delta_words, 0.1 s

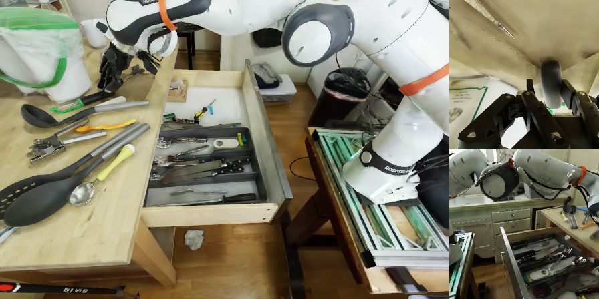R -394 391 598, -60 77 -21, 51 18 -84, 40. Camera 419, 4 75 66, 100 -5 0

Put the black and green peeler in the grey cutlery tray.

R right 5 down 1 near 6 tipnear 2 tipright 2 close 1
